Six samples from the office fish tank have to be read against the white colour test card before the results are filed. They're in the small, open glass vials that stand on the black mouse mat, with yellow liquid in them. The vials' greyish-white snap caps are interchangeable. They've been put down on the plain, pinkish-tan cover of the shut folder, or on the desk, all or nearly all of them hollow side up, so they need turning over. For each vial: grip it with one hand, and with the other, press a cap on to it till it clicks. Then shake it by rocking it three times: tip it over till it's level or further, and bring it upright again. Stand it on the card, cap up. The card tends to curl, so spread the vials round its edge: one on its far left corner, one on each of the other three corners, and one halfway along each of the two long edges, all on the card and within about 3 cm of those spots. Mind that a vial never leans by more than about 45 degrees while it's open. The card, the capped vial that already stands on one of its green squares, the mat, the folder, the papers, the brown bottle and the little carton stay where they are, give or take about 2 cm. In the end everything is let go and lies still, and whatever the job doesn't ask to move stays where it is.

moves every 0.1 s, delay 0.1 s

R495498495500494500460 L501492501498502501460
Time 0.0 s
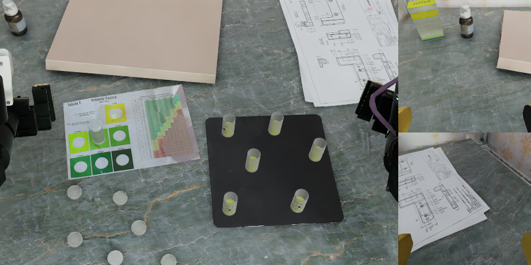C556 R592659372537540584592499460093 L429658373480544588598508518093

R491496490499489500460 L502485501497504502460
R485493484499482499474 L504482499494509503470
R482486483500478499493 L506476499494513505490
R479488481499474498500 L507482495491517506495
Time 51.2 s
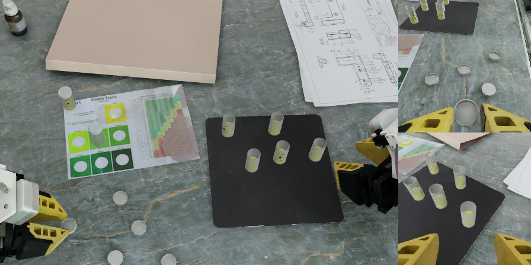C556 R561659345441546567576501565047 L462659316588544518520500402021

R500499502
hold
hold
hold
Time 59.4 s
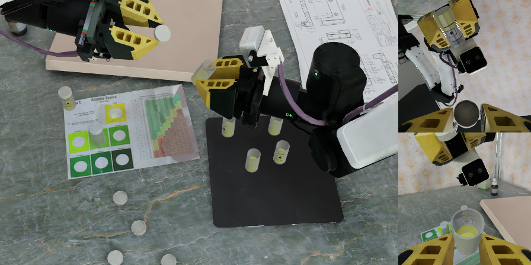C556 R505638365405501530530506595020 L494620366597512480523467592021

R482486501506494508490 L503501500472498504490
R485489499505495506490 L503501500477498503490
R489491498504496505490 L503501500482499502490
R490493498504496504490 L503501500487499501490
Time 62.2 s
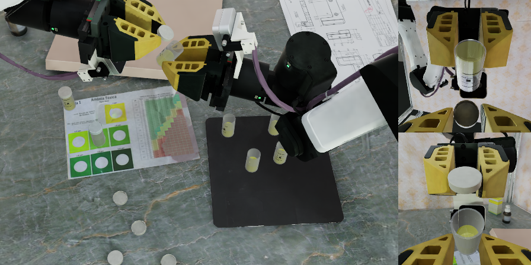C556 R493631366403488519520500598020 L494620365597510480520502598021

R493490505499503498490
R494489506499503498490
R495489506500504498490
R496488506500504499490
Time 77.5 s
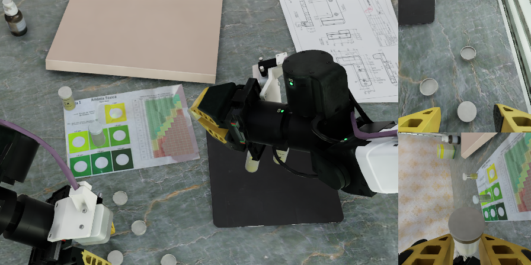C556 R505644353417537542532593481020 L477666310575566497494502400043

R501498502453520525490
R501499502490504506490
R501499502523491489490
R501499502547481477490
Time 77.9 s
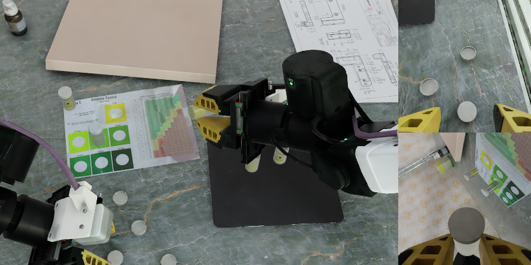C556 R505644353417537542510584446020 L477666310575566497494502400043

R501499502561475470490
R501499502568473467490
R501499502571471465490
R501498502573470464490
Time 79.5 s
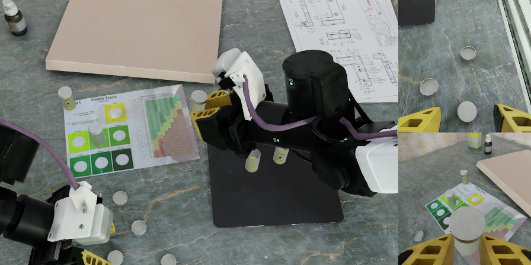C556 R505644353417537542548510587020 L477666310575566497494502400043

R500498501
R500498501
R500498501
R500498501
R496500505500501500490 L503499501501501496500
R491501509500502499490 L505499502502502492500
R481505519500503498490 L504501501502502490500
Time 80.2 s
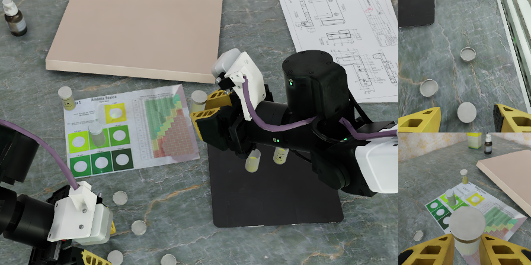C556 R504644353417537542548510587020 L477665310576565497494502400043

R472504527502503497490 L503505501501501490500
R477501522502503498490 L501508498499501493500
R478502523502504498490 L501510496499501494500
R476503526502504497490 L500510496499500494500
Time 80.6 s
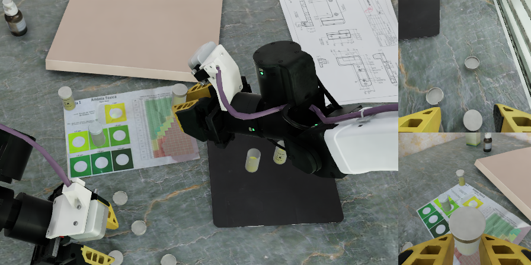C556 R498647359418540542549509587020 L478664312581558497493505400043

R473505528502504497490 L500511495499500495500
R471509528501504497490 L500511495498500495500
R472512527500504496490 L500510496499501494500
R473513526499504496490 L499510496499500494500
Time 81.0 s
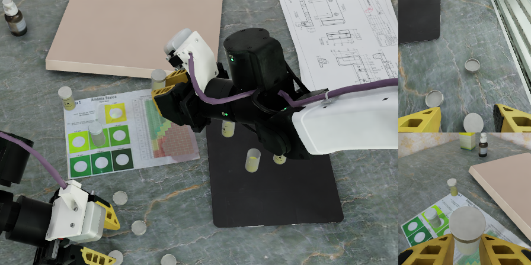C556 R489649367420539545551506586020 L479665312584554497493505400043

R474517525499504495490 L499510495499500494500
R474523524498504494490 L500509495499501494500
R477525521498504493490 L500509495498501494500
R481534517497504493490 L498512493497500495500
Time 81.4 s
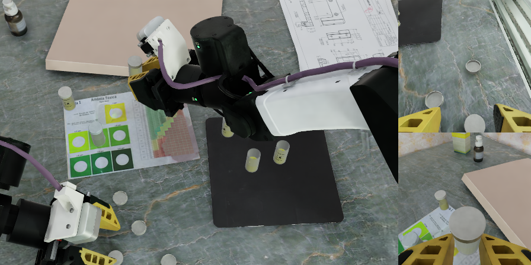C556 R480652376421540547553504585020 L479666312587549497493505400043

R485537513497504493490 L497514491495499496500
R487536511498504494490 L497514490495499497500
R491534507499503495490 L498514491496500498500
R493527504500502497490 L498513493
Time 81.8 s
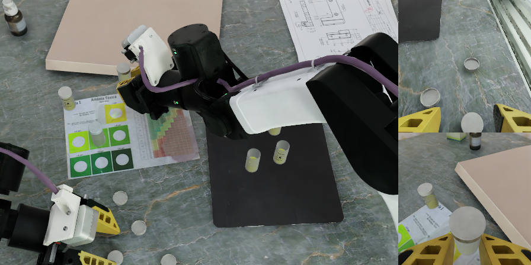C556 R475661380424544548555503584020 L478668311589546496494503400043

R494520504 L498513493
R493513505502502500490 L498512493
R492508506503502500490 L498511492
R492503506503502501490 L498510492
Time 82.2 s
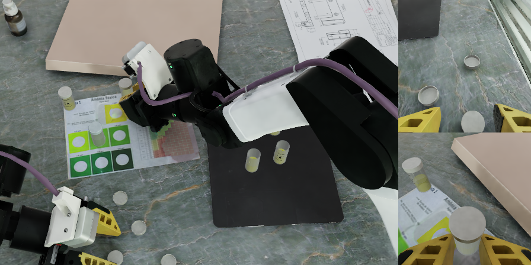C556 R475671380426548547555504583020 L478670311589545496494503400043

R493503505503501501490 L498511491
R494504504503501501490 L498512491497499500500
R494507504503501501490 L498513491496499500500
R494508504 L498512492496499500500
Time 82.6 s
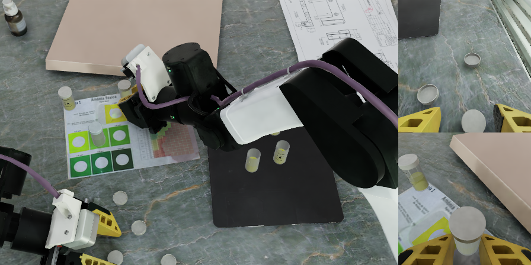C556 R474673381426548548556503583020 L478672311589545496494504400043

R494505503 L498510492496499500500
R495503503 L498508492496499500500
R496503502 L498508491496499500500
R496503502 L498508490496499501500
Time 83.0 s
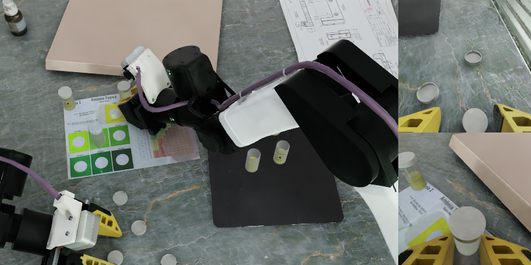C556 R474674381426546548556503583020 L478672312589545496494505400043

R496503502 L498508490495499501500
R496503502 L498506492496499501500
R497503501 L499504496
R498503500 L499502498
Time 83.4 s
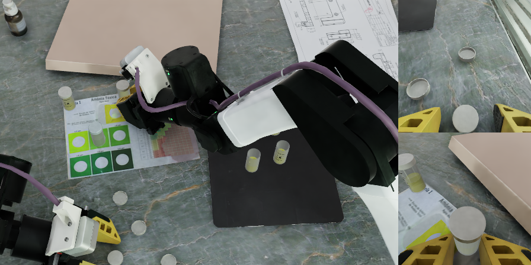C556 R473674382426546549556502583020 L478674310589545496494502400043

R499503499
R500503499
R501503499
R501503499
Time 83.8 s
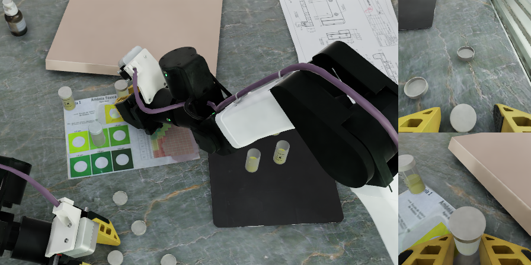C556 R473674382426545550557502582020 L478674309589545496494501400043

R501503499
R501503499
R501503499
R501503499
R501503499
R501502499
R501501499499500499514 L499501501499500500493
R501500499499500499508 L498502502499500500493
R501498499499500499521 L498501502500501500489
R500495499499500499512 L500499503501501500493
R501488499499500499507 L501498502501502500467
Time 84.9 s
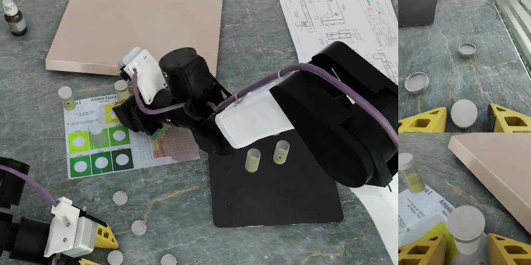C556 R473674382426546550556502583034 L477675310589545496496500400033

R501480499 L501498503501501500470
R504466497499500499507 L501498503501501500480
R507452495499501499507 L501498503501501500480
R508446495 L501498503501501500480
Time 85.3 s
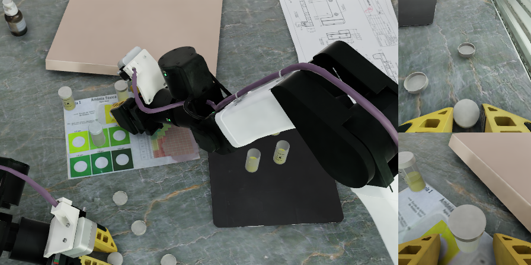C556 R473674382427547549556502583044 L477675309589545496495500400021

R513438493 L501499502
R519441490501502502500
R524448486
R534461483499503500500 L500495500
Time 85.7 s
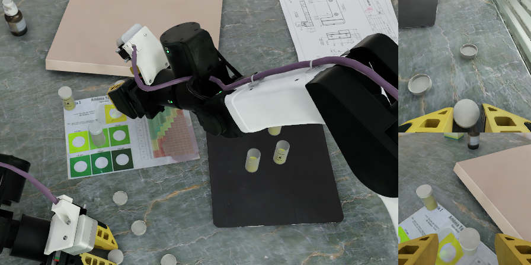C556 R475659380426546550556501583047 L477674310589545496495501400021

R541470481499504499500 L500490500
R546477480499504499500 L500486501
R550482483500505500500 L500477501
R551484484501505501500 L500471500
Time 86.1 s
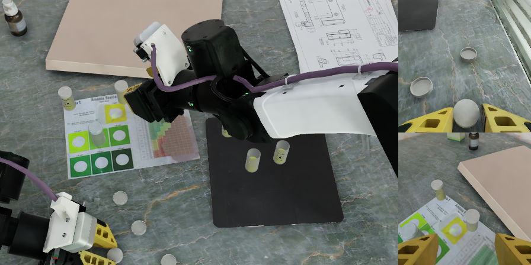C556 R482653374427547550557502582047 L477673310589545495495500400021

R549485483502504501500 L500468498
R546482484503504503500 L500474496
R545479485505503504500 L499481494497500500490
R543477485505503505500 L499485494496500500490
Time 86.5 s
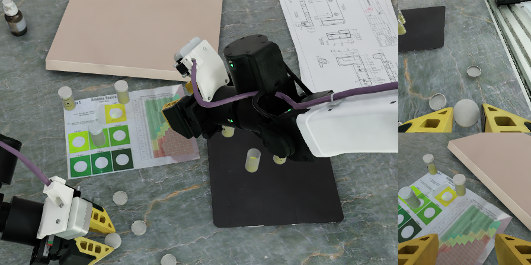C556 R499655367432552552562502578047 L478663312589545497495504400021

R542477483506502505500 L499489496
R541479482506501505500 L500492498
R541481481506500505500 L500495499
R541484481505500505500 L500495500
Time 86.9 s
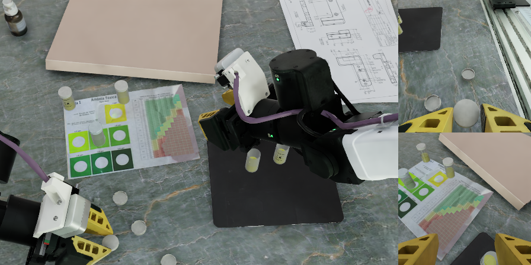C556 R513654361435552556566501575047 L477661310589545495494500400021

R540487480505500505500 L501495501
R538489479505500505500 L501495501
R537493479505499504500 L501495502
R537497479505499504500 L501496501
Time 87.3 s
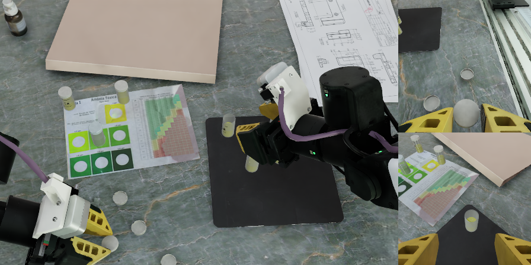C556 R527654356436551558568502573047 L477661310589545495494500400021

R535499479505499504500 L501497501
R522496483505498504500 L501498501
R517495485505497504500
R515495487505497504500
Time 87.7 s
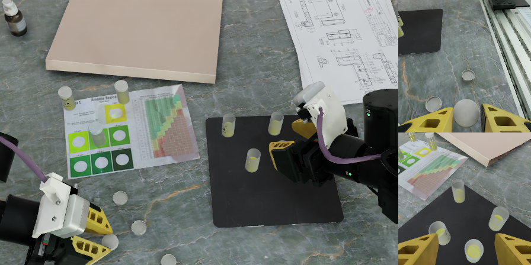C556 R538657351438550560570502571047 L477660310589545495494501400021

R518498486505498503500
R516497487505498503500
R512495488505498503500
R509494490505498503500
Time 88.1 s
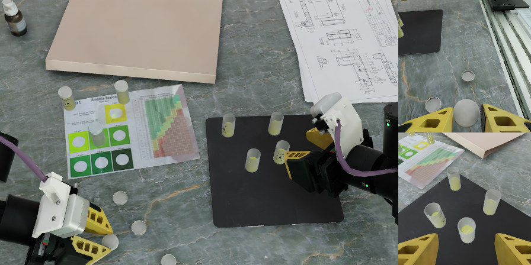C556 R543660349438550561571502570047 L477660310589545495494501400021

R506494491505498503500
R506495491504498503500
R507495492504499503500
R507494492505499503500
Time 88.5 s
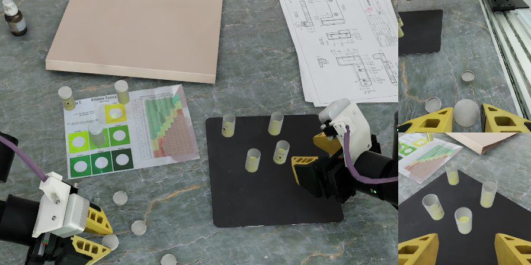C556 R546661347438550561571502570047 L477660310589545495494501400021

R507494492505499503500
R504493493505498503500
R502492494505498503500
R500491494504498503500
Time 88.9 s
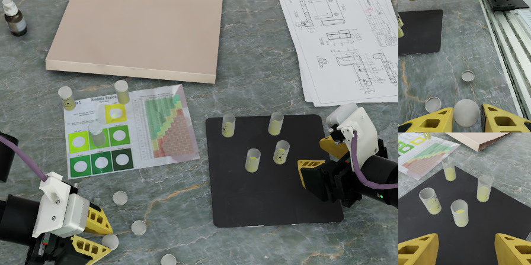C556 R548661346439549562572502570047 L477660310589545495494501400021

R500492495504498502500
R500492495504498502500
R500494495503498502500
R500495495502499502500
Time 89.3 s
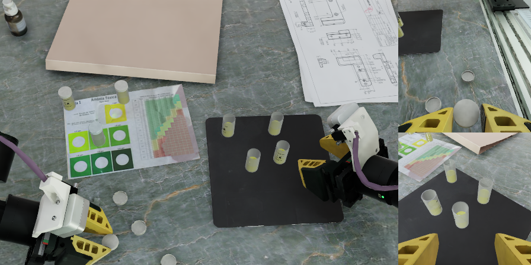C556 R548661346438548562571501570047 L477660310589545495494501400021

R500497497
R500499498
hold
hold
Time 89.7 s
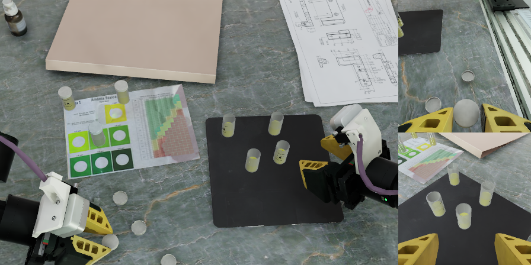C556 R548659345436545562570501571047 L477660310589545495494501400021

hold
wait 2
R496501504501499500500
R493503507
R486509512501497500500
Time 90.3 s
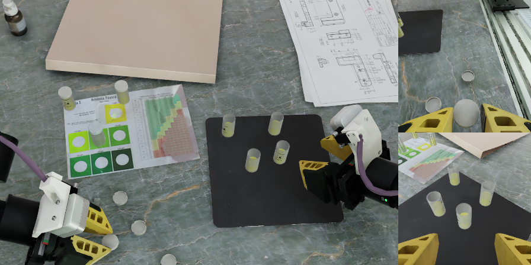C556 R548659345436545562570501571047 L477660310589545495494501400022

R481513516501497500500
R481511517502497500500
R485503520505499500500
R490496522508501501500
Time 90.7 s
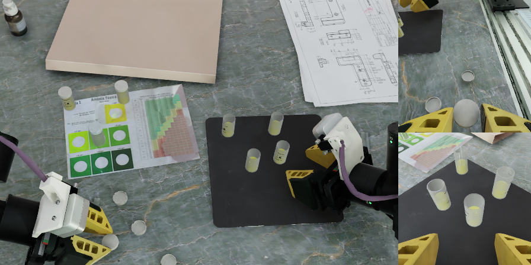C556 R544667345434549556567504574047 L477660310589545495494501400022

R491496522508501501500
R492499519506502501500
R492500518505501500500
R492501517505501500500
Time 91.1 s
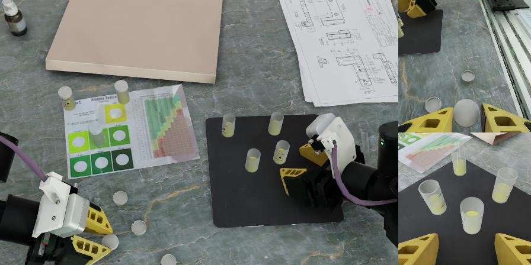C556 R542670348433547558566503575047 L477660310589545495494501400022

R492502517504501500500
R493501515504501500500
R494501514504502500500
R494501513504502501500
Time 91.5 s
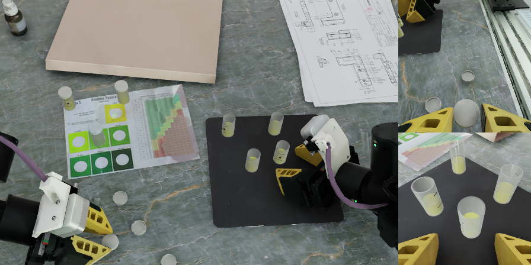C556 R541672349433547558566502575047 L477660310589545495494501400022

R494502512503502500500
R495502511
R495502511
R496502511
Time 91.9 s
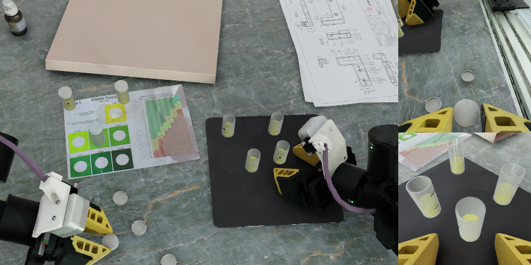C556 R540673350433546559566501575047 L477660310589545495494501400022

R496501510
R496499509
R496499509
R496500509
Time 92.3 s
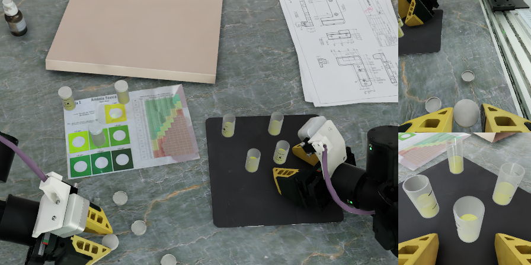C556 R540674350433545559566500575047 L477660310589545495494501400022

R496500508
R497500507
R499500504
R500501502
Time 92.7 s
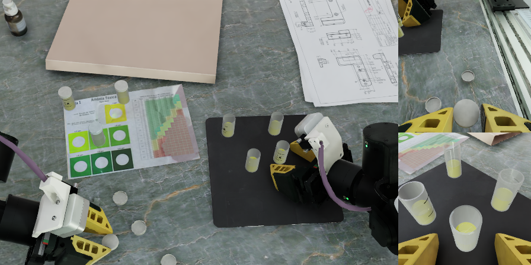C556 R539674352434545560567499574047 L477660310589545495494501400022

hold
hold
hold
hold
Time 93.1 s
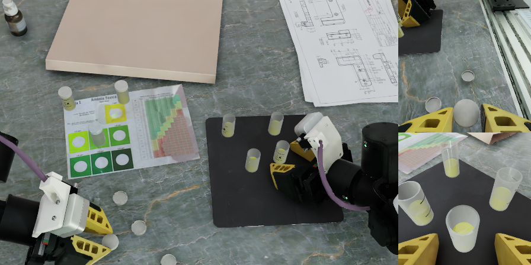C556 R540674353434545560567499574047 L477660310589545495494501400022

R499500499500499500483 L501490505
R498500498500499500483 L502481509
R498500498500499500483 L504471518500502501490
R499500498500499500492 L505469520497503501490
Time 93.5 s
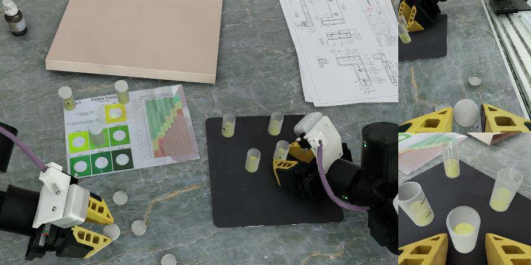C556 R539674352434545560567499574029 L478656314590544497494504400022

L505471519495503502490
R500500499500500500477 L505476518494504502490
R500500499500500500477 L506479518494504502490
R500500499500500500482 L507480520494505502490
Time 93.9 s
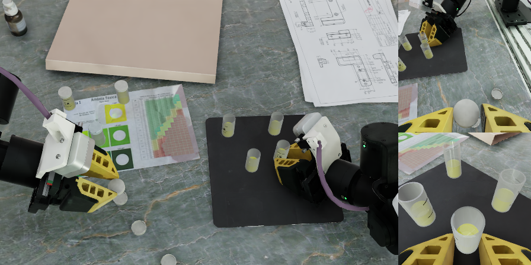C556 R539674352434545560567499574020 L480644325589545496493506400022

R500500499500500500482 L508482522494505502490
R500500499500500500482 L510484523494506502490
L509488519494506502490
R500498499 L510491519494506502490
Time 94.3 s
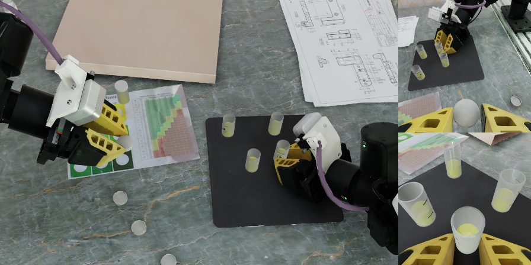C556 R539674352434545560567499574019 L483638336589545493490505401022

R500496499 L511493521494506502490
R500496499 L508497512495505501490
R500493499 L508500512495505501490
R500490499 L508502512494505501490
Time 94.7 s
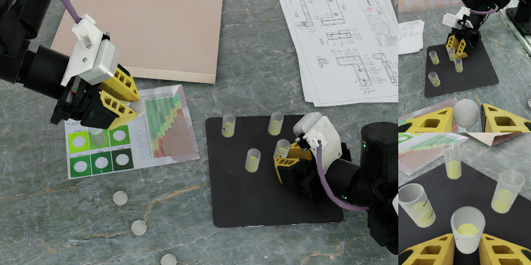C556 R539673352434544560567499574019 L486634347588546489486505401022

R500489498 L511502518495505501490
R501492497 L511504517495505501490
R501495497496499499490 L510506511494505501490
R501496496495498499490 L509506510494505501490
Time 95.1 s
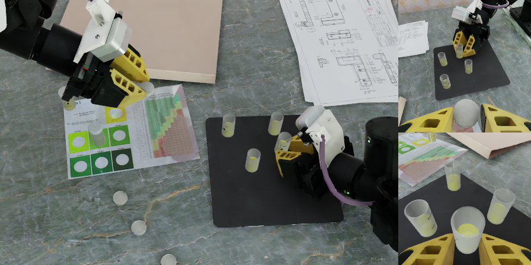C556 R539669353433542562567497574019 L489633356588546487483505402022

R500490497496497499490 L508507507494505501490
R500484498497496500490 L507508506494504501490
R498475498497493500490 L507508503494504501490
R498470497496491499490 L506508502494504501490
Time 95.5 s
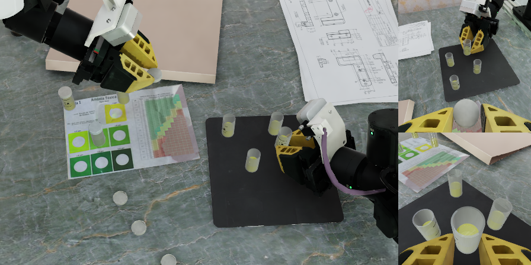C556 R538664353432542560566498575019 L491634362587547484480504402022

R491468498495488498490 L506508500494504501490
R484471497493485498490 L506508499494504501490
R485486494491487497490 L504508496494503501490
R478498494491486497490 L504508495494503501490
